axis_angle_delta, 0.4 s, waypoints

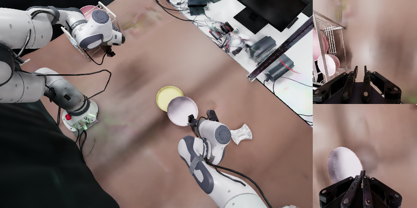R 417 34 87, 7 35 -94, -24 -91 -35, 4. L 315 682 164, -4 26 -96, 4 -96 -26, 26. Camera 139 4 1053, 21 24 -95, 76 -64 0

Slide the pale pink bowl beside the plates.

right position: 1.0 6.9 -1.8; rotation: -0.64 -0.58 -0.51 1.3; gripper: 0.0
left position: -0.5 6.6 0.7; rotation: 0.21 -0.90 0.39 1.8; gripper: 2.1
